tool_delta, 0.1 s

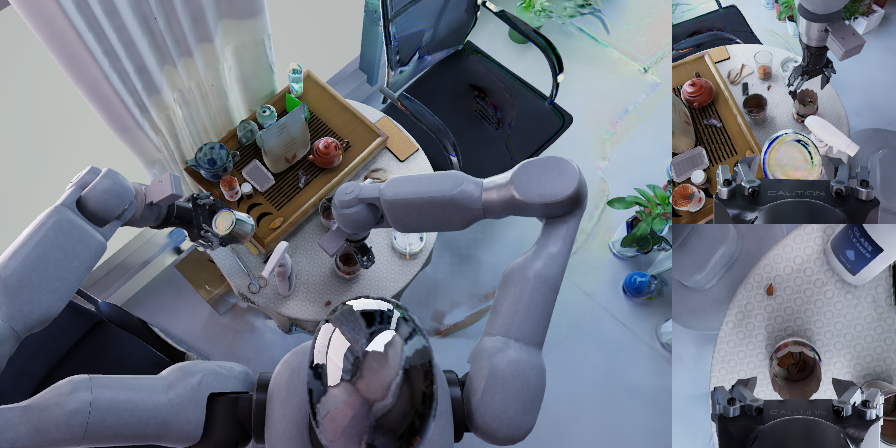R 59 1206 371, 0 100 -1, -68 1 74, 84. L -194 979 361, 56 82 15, 25 0 -97, 70. Camera 1311, 2 94 35, 100 -2 0

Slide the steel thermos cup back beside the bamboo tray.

R484509457500499503490 L500500500500500500480
